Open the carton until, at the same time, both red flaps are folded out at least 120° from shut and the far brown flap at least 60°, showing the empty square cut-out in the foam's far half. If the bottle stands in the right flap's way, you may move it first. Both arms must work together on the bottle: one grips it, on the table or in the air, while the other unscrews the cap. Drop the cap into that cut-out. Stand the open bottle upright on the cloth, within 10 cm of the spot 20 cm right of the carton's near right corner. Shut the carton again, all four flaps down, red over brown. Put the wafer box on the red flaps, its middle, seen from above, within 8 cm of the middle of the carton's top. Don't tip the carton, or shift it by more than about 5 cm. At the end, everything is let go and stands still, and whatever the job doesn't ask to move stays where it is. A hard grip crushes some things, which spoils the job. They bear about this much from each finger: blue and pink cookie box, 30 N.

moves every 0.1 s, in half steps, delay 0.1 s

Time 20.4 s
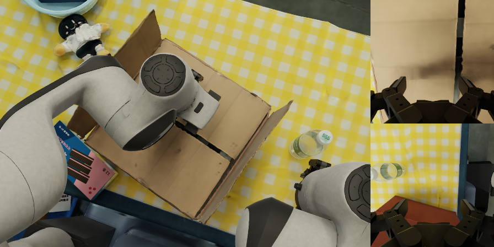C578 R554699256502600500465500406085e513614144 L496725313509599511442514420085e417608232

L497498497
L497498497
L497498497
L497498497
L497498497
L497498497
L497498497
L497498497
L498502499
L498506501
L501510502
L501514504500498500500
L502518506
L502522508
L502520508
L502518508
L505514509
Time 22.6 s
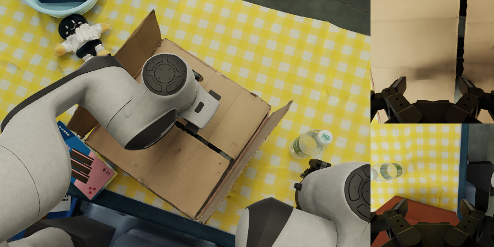C578 R554699256502600500465500406085e513614144 L496727313508599511443513419085e418608233

L503504503
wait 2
L503500503
L504500507
L506494507507498496500
L506490507516500489500
L504484507525500484500
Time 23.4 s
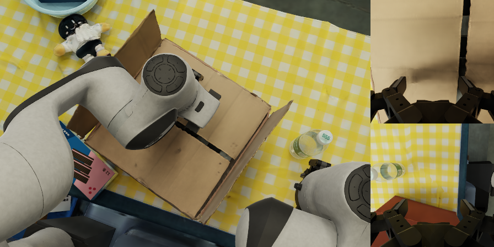C578 R554699256502600500465500406085e513614144 L497728314509599511443514419085e419608234

L501478504530500481500
L496470499534502480500
L493462496535502479500
L492460494535502479500
L492458494534502480500
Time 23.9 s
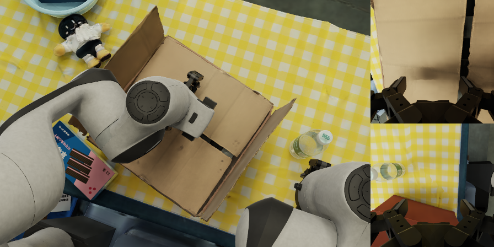C578 R554699256502600500465500406085e513614144 L498727315520594527447534422085e416607231

L492454494532502480500
L492452494532504480500
L493448496526504484500
L494446500521502487500
L500440506515502494500
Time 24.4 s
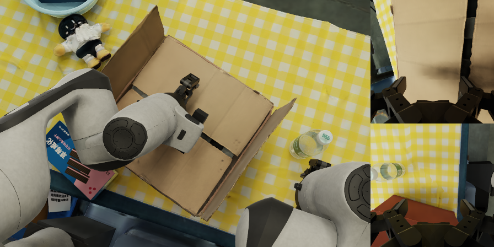C578 R554699256502600500465500406085e513614144 L498722315531585542453552429085e413607228

L503436511511502497500
L510426520508504500500
L514418527507504502500
L519412534506504505500
L523406535504502505500
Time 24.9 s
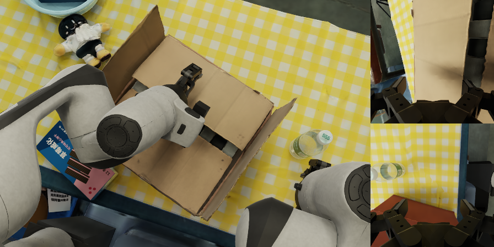C578 R554699256502600500465500406085e513614144 L501713319534582546455557431085e411606226

L530404545
L534404552
L541412559
L545424566499504504500
L547446565499504504500
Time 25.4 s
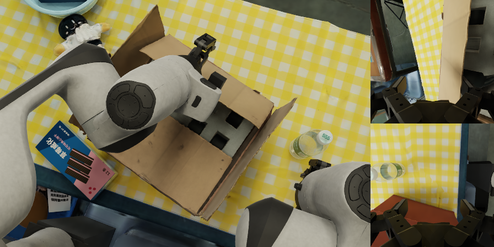C578 R554699256502600500465500406085e513614144 L507696329534581548455558432085e410606226

L544468562500504506500
L538484551500504506500
L533492542498504507500
L527494534497504505500
L521492527499504504500
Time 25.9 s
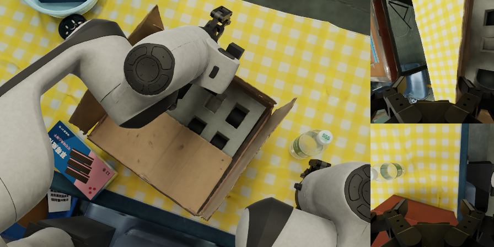C578 R554699256502600500465500406085e513614144 L514690339534581547455558432085e416607231

L515490523
L508490514
L508490512499502504500
L508490512499502504500
L508490512499502504500
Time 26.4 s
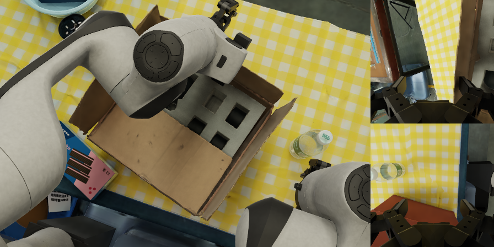C578 R554699256502600500465500406085e513614144 L517689343534581548455559432085e419608234

L508492514499504504500
L505494511498504507500
L502494506498504507500
L501494502500502506500
L500492500
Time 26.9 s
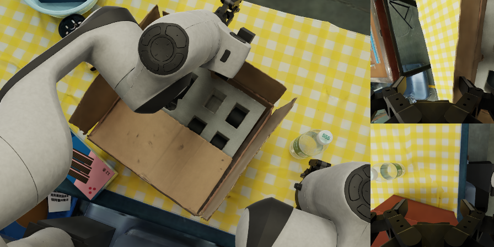C578 R554699256502600500465500406085e513614144 L518689345534581547455558432085e421609236

L499492498
L498492499
L498494499
L496494501
L496496501
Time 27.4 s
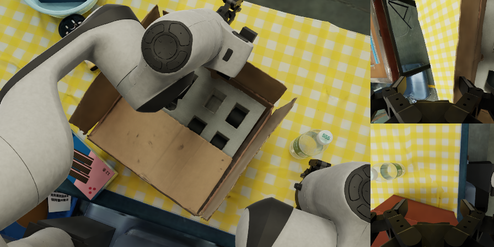C578 R554699256502600500465500406085e513614144 L519688345533582547454557432085e421609236

L496498499
L496500499
hold
hold
hold
hold
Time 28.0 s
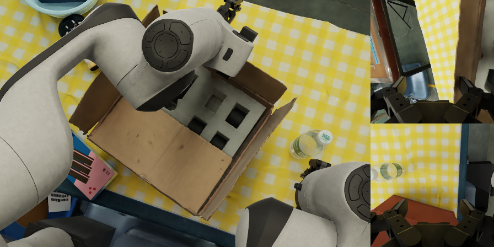C578 R554699256502600500465500406085e513614144 L519688345532582547453557433085e421609236

hold
hold
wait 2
R489492499499516502500 L481494487492510509500
R479484498500530506500 L465486473487520519500
R468476497498544509500 L454476464483530526500
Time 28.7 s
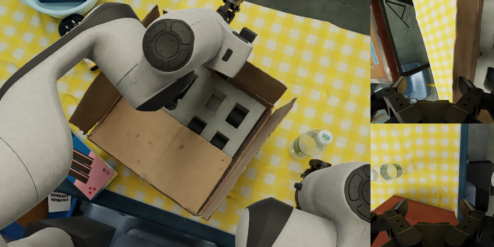C578 R554699256502600500462500407085e512614144 L517689345530584545449555433085e420609235

R460470499499550511500 L450466459481534527500
R460464497501552510500 L451462454478536525500
R459464496501554510500 L453466454478536525500
R460462493501554510500 L453472456477538521490
R460462491501554510500 L454478459478540517490
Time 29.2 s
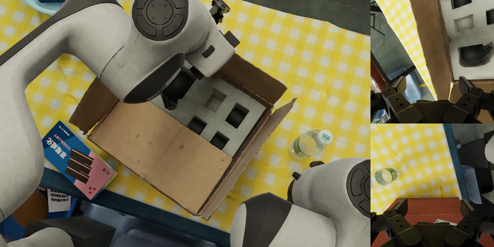C578 R547695256495600499436496423085e510614144 L505685338518593531427534441085e415607232

R460462491501554510500 L452484464481546508490
R460462491501554510500 L449488467485550498500
R460462491501554510500 L442490467485552492500
R460464491500554508500 L435492463484554488500
R460464491500554508500 L431494458485554486500
